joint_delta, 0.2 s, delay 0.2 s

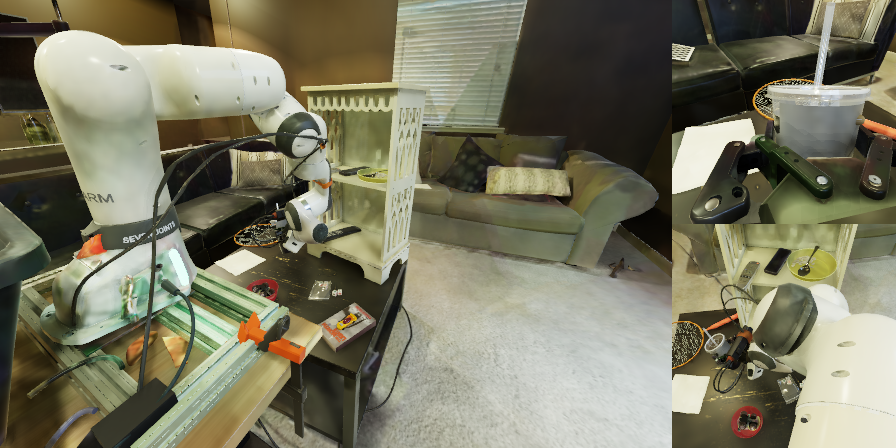R joints -19 86 27 -81 86 136 13, 629 251 165, 38 87 -30, 92 -39 1, 79. Camera -204 -507 674, 79 45 -41, 49 -87 0

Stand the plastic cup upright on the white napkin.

R501498499484501500498499
